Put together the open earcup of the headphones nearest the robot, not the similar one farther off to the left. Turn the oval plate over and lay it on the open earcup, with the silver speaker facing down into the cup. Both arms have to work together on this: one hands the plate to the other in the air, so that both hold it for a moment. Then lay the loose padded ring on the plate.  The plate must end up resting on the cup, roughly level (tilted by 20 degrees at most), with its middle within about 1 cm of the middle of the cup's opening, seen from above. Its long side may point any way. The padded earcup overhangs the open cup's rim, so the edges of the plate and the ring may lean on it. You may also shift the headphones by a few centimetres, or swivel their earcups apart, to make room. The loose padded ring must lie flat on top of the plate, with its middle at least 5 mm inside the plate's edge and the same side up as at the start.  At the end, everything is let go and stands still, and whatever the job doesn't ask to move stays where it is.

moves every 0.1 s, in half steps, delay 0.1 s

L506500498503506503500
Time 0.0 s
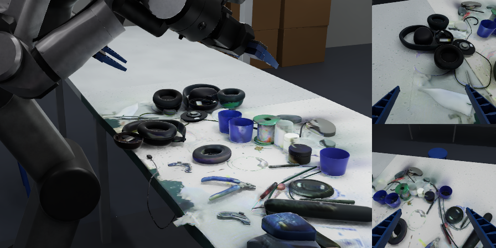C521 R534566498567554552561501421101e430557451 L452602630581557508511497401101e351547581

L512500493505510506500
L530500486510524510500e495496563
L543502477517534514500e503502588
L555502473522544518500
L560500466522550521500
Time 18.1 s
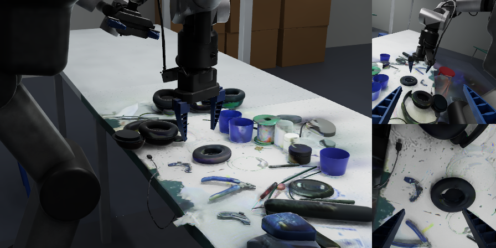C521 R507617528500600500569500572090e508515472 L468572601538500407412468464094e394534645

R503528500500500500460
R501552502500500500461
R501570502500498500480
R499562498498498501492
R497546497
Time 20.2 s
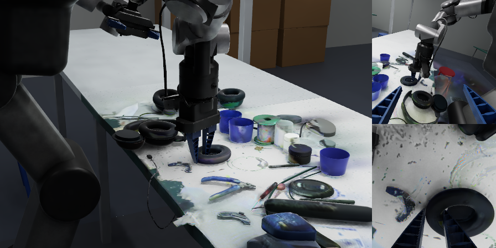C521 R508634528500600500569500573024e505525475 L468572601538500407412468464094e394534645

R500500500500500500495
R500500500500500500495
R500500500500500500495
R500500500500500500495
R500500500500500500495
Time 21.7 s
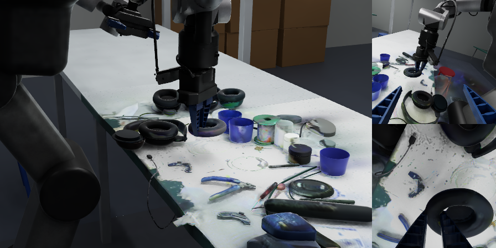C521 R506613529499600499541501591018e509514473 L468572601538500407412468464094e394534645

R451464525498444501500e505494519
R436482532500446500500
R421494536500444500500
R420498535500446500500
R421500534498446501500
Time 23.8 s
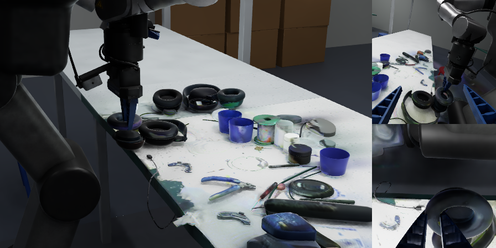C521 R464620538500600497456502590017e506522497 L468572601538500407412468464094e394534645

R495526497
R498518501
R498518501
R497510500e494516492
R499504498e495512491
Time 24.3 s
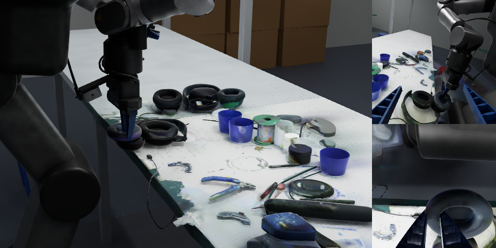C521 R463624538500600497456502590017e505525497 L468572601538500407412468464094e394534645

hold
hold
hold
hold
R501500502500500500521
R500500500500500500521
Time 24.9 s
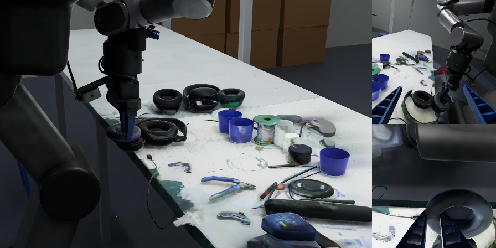C521 R463624538499600497456502590031e504526497 L468572601538500407412468464094e394534645

R502498499500500500512
hold
R500494500
R498488501
R500462500
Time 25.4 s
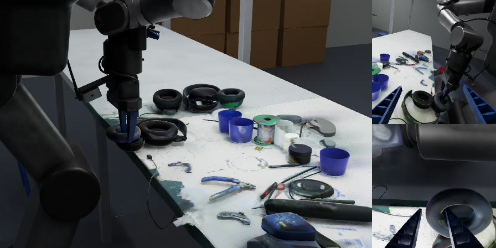C521 R463623538499600497455502590037e505525496 L468572601538500407412468464094e394534645

R500438500
R503424503
R504418505
R504438505
R502460506e511448520
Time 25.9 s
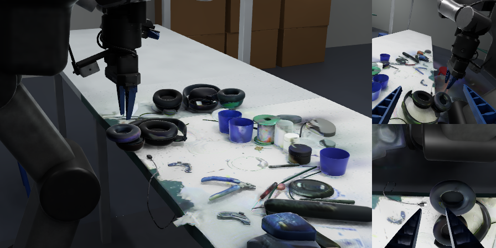C521 R463607538499600497456502590037e508517497 L468572601538500407412468464094e394534645

R500482500e505460519
R506494501
hold
hold
hold
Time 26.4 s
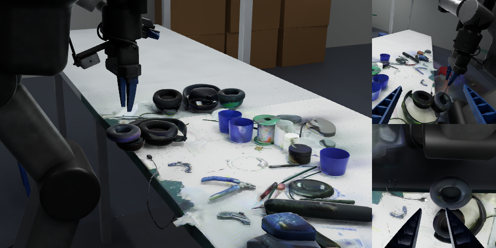C521 R464604538500600497456502590037e509511498 L468572601538500407412468464094e394534645

hold
hold
hold
hold
hold
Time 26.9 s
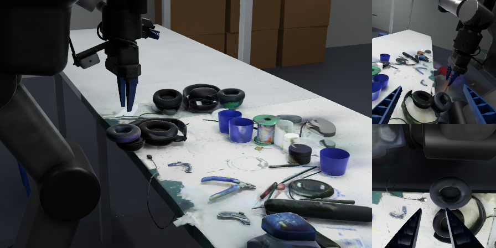C521 R464604538500600497456502590037e509511498 L468572601538500407412468464094e394534645

hold
hold
hold
hold
hold
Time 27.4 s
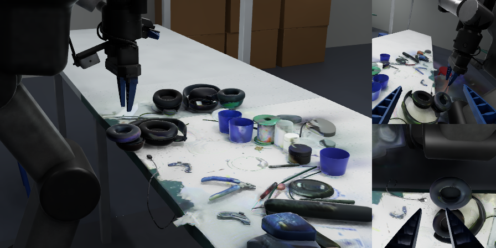C521 R463604538499600497456502590037e509511498 L468572601538500407412468464094e394534645

done
